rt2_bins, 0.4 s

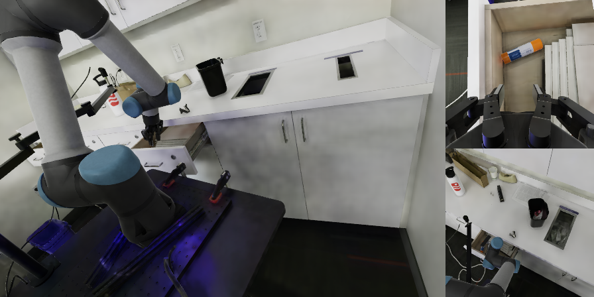R 363 410 -47, -12 35 -93, 98 16 -7, 44. Camera -154 -511 371, 62 60 -51, 52 -80 -30

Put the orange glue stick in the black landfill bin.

0 128 128 128 129 127 129 121
